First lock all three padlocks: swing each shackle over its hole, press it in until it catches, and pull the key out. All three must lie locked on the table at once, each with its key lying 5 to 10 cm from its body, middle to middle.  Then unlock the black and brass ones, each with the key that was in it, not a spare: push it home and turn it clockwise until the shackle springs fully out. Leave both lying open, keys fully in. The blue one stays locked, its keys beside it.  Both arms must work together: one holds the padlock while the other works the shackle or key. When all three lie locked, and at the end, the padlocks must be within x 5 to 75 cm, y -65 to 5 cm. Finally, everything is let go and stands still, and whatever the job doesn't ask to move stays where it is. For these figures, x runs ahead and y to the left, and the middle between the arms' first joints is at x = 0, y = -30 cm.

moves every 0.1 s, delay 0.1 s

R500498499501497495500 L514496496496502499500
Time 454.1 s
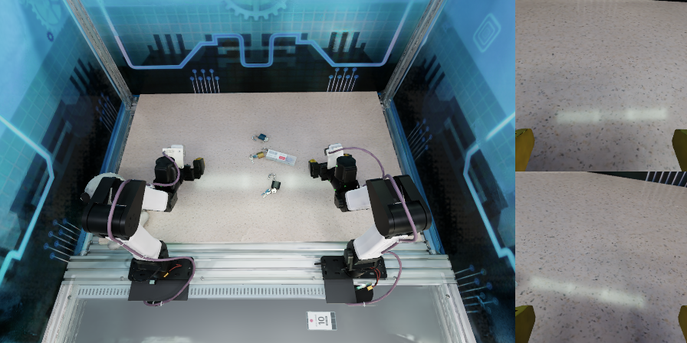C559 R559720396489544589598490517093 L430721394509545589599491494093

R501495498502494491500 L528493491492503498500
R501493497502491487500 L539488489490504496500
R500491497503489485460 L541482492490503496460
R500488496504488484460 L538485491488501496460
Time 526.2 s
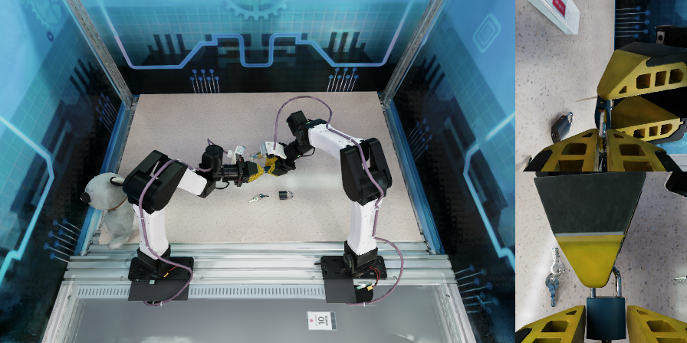C559 R503716380431570483479504598024 L501715377595525518525403503004

R486487493500498505490 L508490508498495496497
R486487493500498505490 L508490508498495496497
R486487493500498505490 L508490508498495496497
R486487493500498505490 L507490508498496496497
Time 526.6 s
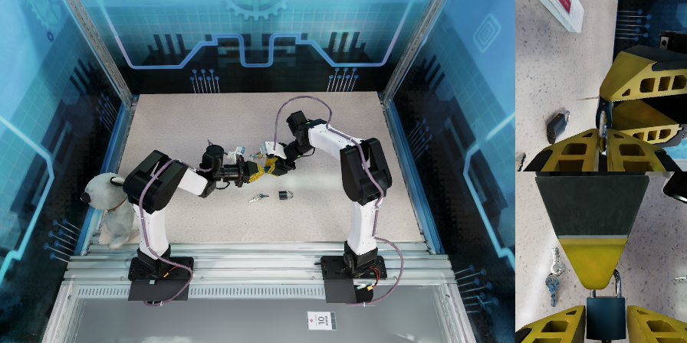C559 R503716380431570483479504598024 L501715377595526519524403510004

R486487494500498505490 L507490508498496496497
R487487494500498505490 L506490509498496496497
R487487494500498505490 L506490509497495496497
R487487494500498505490 L506490509496495496497
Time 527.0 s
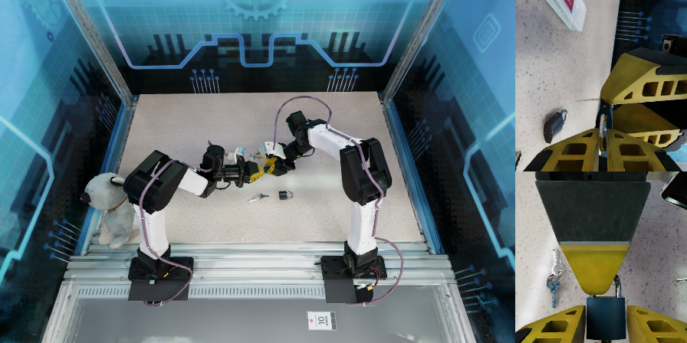C559 R503716380431570483480504598024 L502715377595526519523404513004

R487487494501498505490 L506490509495495495497
R487487494501498505490 L506490508495495495497
R485486494501497505490 L508490509500496496497
R483486494502497505490 L511491510505497497497
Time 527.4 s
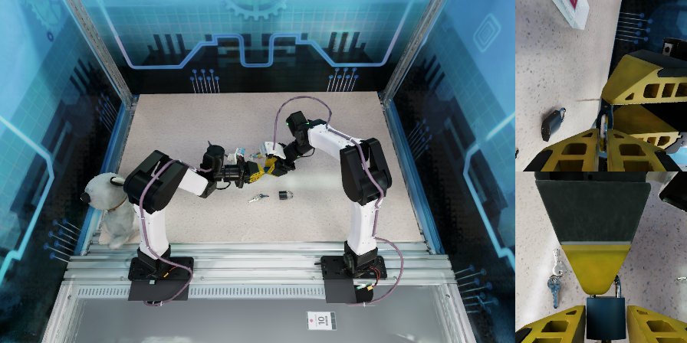C559 R503716380431570482481505598024 L502716377595526518523404517004

R481485494502497505490 L513491511509498498497
R479484494502497505490 L515491511512499499497
R479483493501497506490 L514490511512498499497
R478482492501496507490 L513489510511498499497
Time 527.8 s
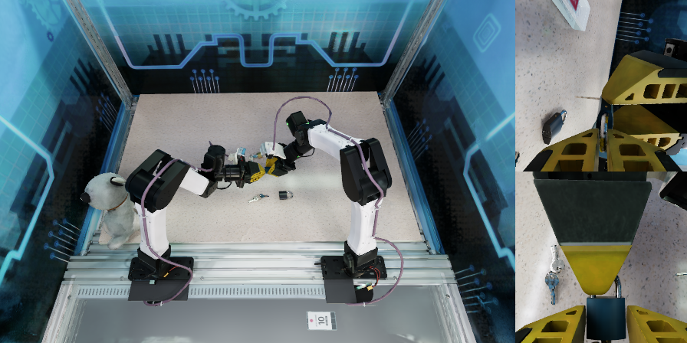C559 R504717381433572484481504598024 L502716378595526518523404516004

R477481491500496508490 L513488509510498498497
R477481491500496508490 L512488509510498498497
R477481491500496508490 L512488508510498498497
R477481491500496508490 L512488508510498498497
R477481491500496508490 L512488508510498498497
R477481491500496508490 L512488508510498498497
R479482492500496508490 L506486506510498498497
R481482492500496508490 L502485504510498498497
R483482493500496508490 L498484502510498498497
R484483493500496508490 L495484501510498498497
R485483494500496508490 L493483500509498498497
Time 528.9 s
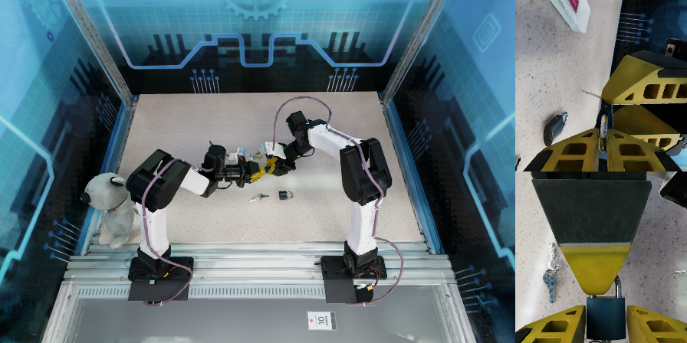C559 R504717381433573484481504598024 L502717378595526519523404516004

R486483494500496508490 L491483499510499498497
R488484496500496508490 L489482499510499498497
R490484497500497508490 L488482499510499498497
R491485499500497508490 L489482497509500498497
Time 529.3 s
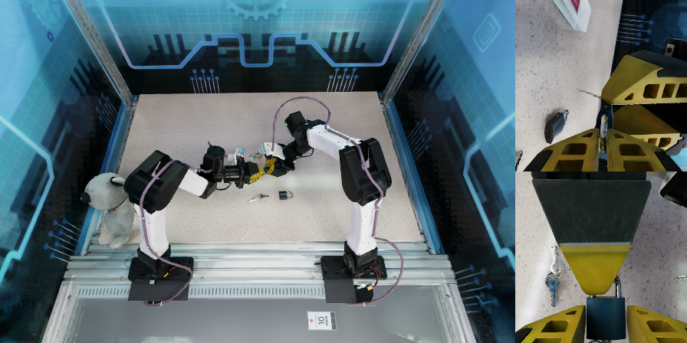C559 R503717380432571483480505598024 L501716377594526520524404515004

R493486500501498507490 L491484498509500498497
R494487501502498506490 L492485499508500498497
R494488501502498505490 L493486500508500498497
R495488501502498505490 L493486500508500498497
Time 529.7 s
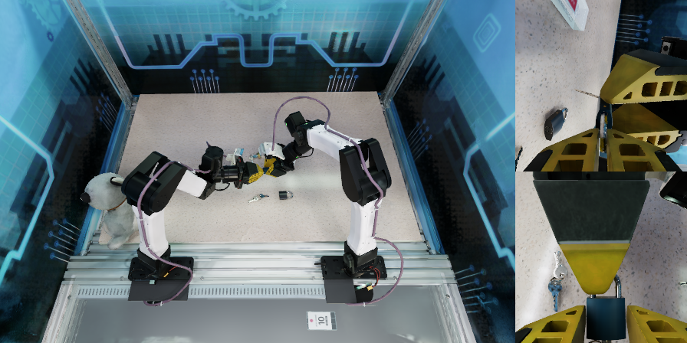C559 R502716379431570482479505598024 L501715376594526520524404514004

R495488501502498505490 L493486500508500498497
R495488501502498505490 L493486500508500498497
R496489502502499504490 L494488501507500498497
R498491503502499502490 L496490502506500498497
R499493504 L498492502505500498497
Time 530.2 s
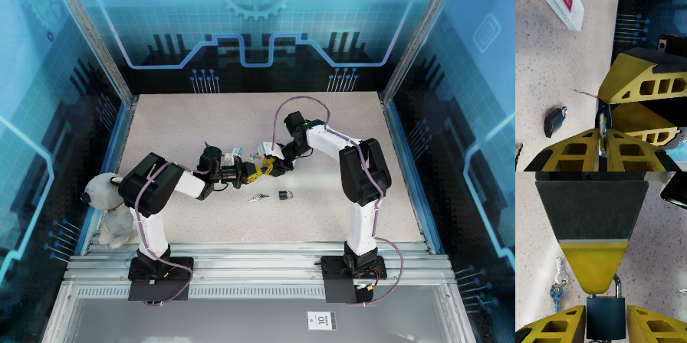C559 R501715379429568481478503597024 L499714376594525521524403511004

R500495503 L499493501503501498497
R501497500 L500496500
R501499499 L501497499
R501499498 L501497499
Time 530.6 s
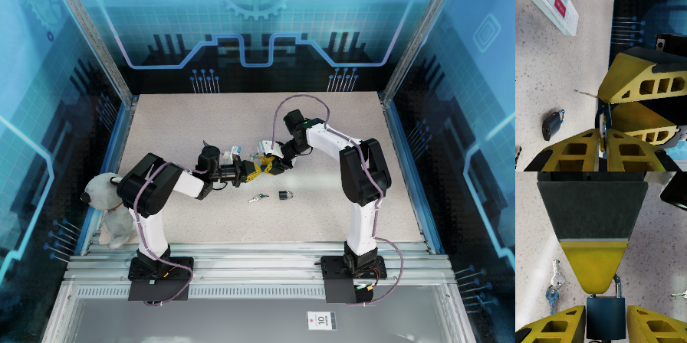C559 R500714380429568482477501597024 L499713377594524523523403508004

R501499498 L501497498
R501500498 L501498498
R501500498 L501498498
R500501498 L501499499
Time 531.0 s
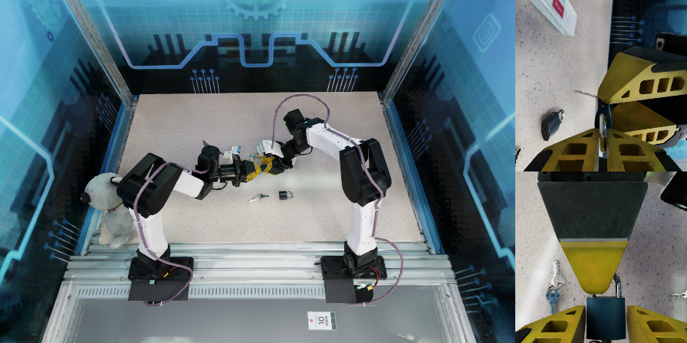C559 R500713380429568482477502597024 L499712377595524522522403508004

R500501498
hold
hold
R501501499 L499499500
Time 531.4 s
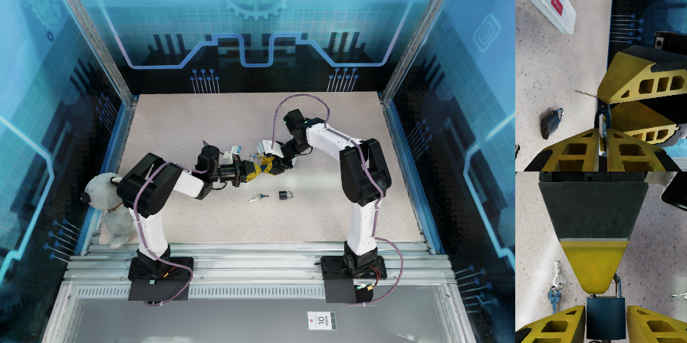C559 R500713379429568481477502597024 L499712376595523521522403508004

R502501500 L498499499
R502501500 L498499499
R502501500 L498499500
R502502500 L498499500
R502502500 L498499500
R502502500
R502502500
R503503501
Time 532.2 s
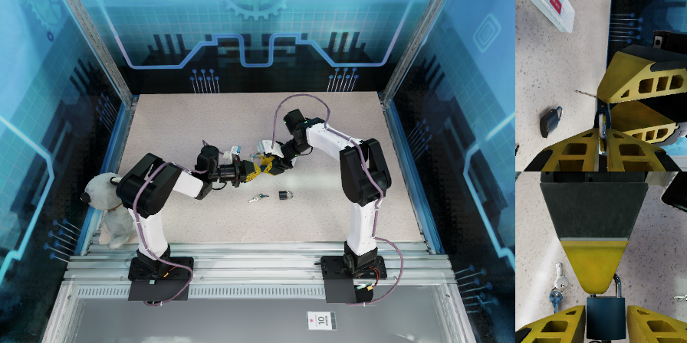C559 R500713379428567481476503597025 L498712376595523521522403508004

R503503501
R503503501
R503503501
R503503501
R503503501
R503503501
R502503501
R502503501
R502503501
R502503501
R502503501
R502503501
R502503501
R502503500500501499514
R502503500500501499509
R502503500500501499507
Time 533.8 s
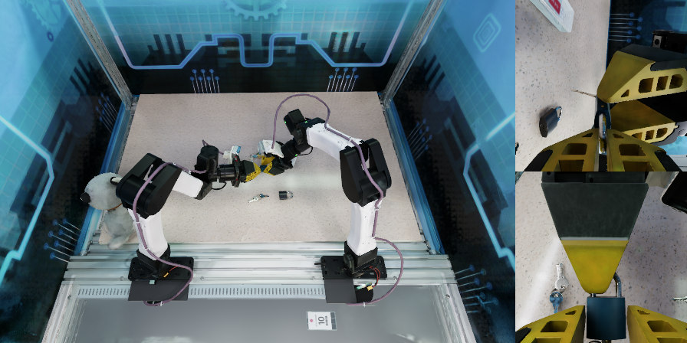C559 R501713380428566481477502597034 L497711377595522522521403507004

R498502499 L503503498
R496501497 L504505496
R496500498 L504505496
R497500499 L503505498
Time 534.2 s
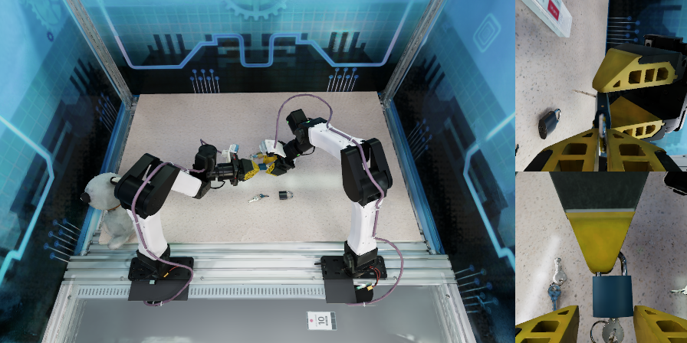C559 R502713380428567482477502597033 L497711377595522522521403507004

R501501500500500498500 L502504498
R503502500501499498500 L502504498
R506502501501499497500 L502504499
R507503501501498497500 L501504499
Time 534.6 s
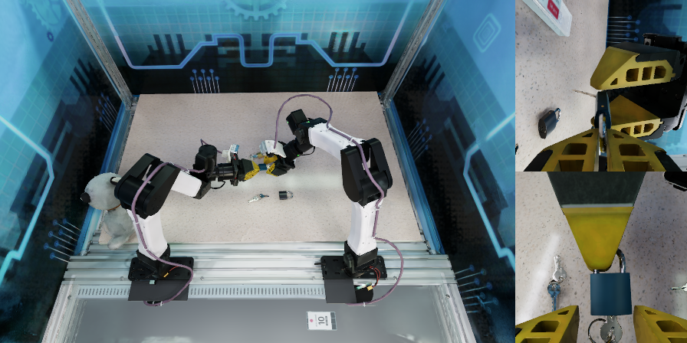C559 R502714380429568482477502597033 L498711377595522522521403507004

R509503502501498497500 L500504500
R509502502501497497500 L500504501
R506501503501498498500 L500504501
R505501504 L499503502
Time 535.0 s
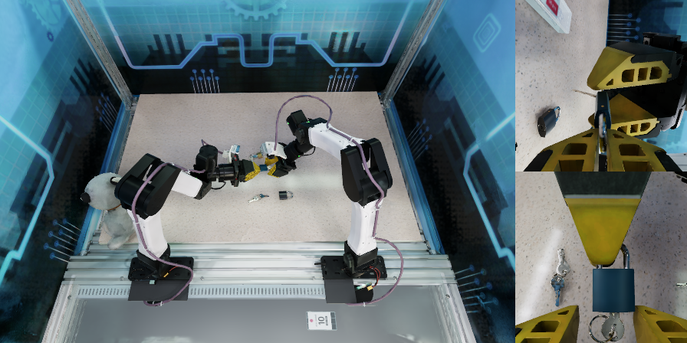C559 R504715379431570481475502597033 L498711376595522521521403507004

R504500504 L498503503
R504500504 L498503503
R504500504 L499503503
R504500504 L499503502
